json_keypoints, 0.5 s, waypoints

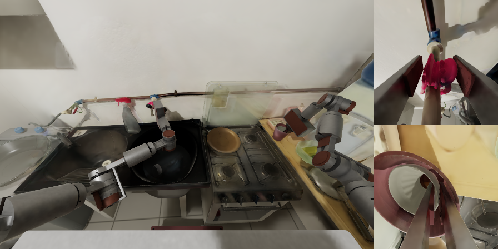R 661 -660 146, 21 2 -98, -97 -13 -21, 5. L 776 208 294, 92 40 0, 0 1 -100, 40. Base. Camera 60 -1 753, 75 0 -66, 0 -100 0
{"right": {"points": [635.3, -662.6, 262.9, 672.8, -658.6, 148.3, 648.8, -661.8, 143.1]}, "left": {"points": [665.7, 160.4, 293.6, 775.5, 208.8, 263.6, 775.8, 208.1, 323.5]}, "base": [0.0, 0.0, 0.000]}

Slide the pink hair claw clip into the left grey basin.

{"right": {"points": [637.3, -661.6, 260.6, 673.6, -657.6, 145.7, 651.4, -660.6, 140.9]}, "left": {"points": [666.4, 138.6, 294.7, 776.3, 186.9, 267.7, 776.4, 186.4, 322.0]}, "base": [0.0, 0.0, 0.001]}
